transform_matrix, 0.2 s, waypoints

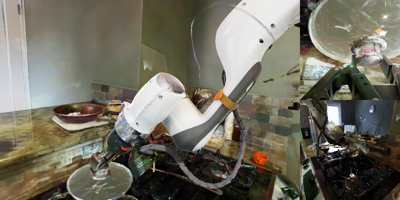R 628 191 111, 61 9 -79, -15 99 0, 43. Camera 211 488 413, 62 -77 -18, -77 -63 6
matrix: -0.778 -0.149 0.610 0.628 -0.116 0.989 0.093 0.191 -0.617 0.001 -0.787 0.111; gripper: 0.043

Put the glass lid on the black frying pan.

matrix: -0.779 -0.153 0.608 0.626 -0.123 0.988 0.090 0.190 -0.614 -0.004 -0.789 0.124; gripper: 0.003
